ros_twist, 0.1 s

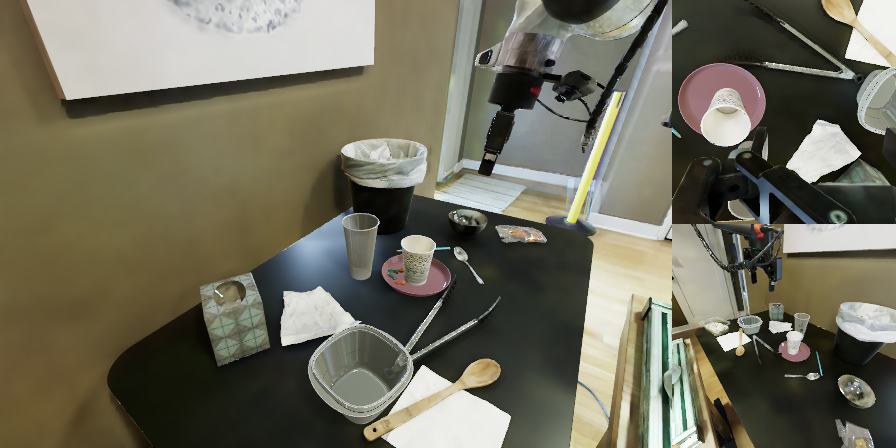R 401 -43 361, 10 21 -97, -24 95 18, 85. Camera 224 569 568, 59 -65 -47, -75 -66 -4

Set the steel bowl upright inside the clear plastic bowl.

twist: {linear: {x: 0.070, y: -0.211, z: -0.135}, angular: {x: -0.19, y: 0.00, z: 0.16}}
gripper: {position: 0.073}
